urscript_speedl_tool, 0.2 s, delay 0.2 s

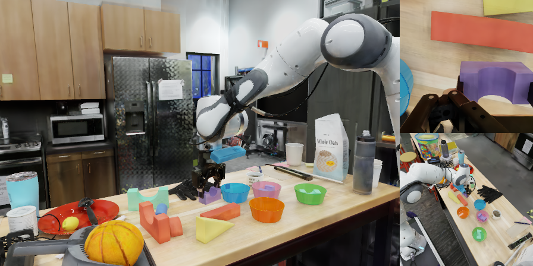R 26 358 907, -1 100 2, -74 1 -67, 70. Camera 440, 0 15 99, 100 2 0

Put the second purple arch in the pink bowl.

speedl(in_tool([0.002, -0.002, 0.000, 0.00, 0.00, 0.00]), a=5)
rq_move(170)
